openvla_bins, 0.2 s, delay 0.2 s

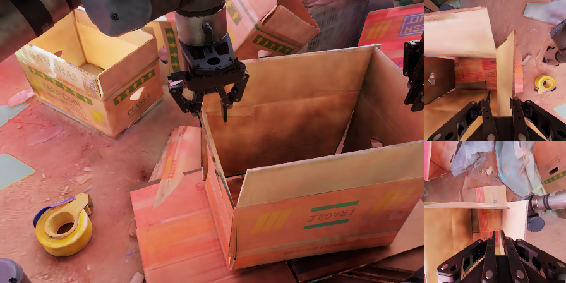R 355 -70 625, -1 69 72, 24 70 -67, 17. L 1 -45 668, 9 71 70, -97 21 -9, 42. Camera 867, 0 -72 -69

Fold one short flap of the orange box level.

134 123 133 127 128 128 49 128 128 128 128 128 128 123
